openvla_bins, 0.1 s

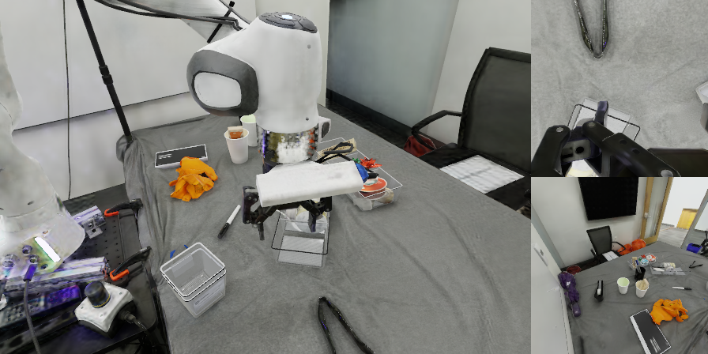R 37 100 565, 4 83 56, -98 13 -12, 83. Camera 610, -7 -82 -56

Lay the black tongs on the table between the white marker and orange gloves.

137 138 125 129 125 125 253
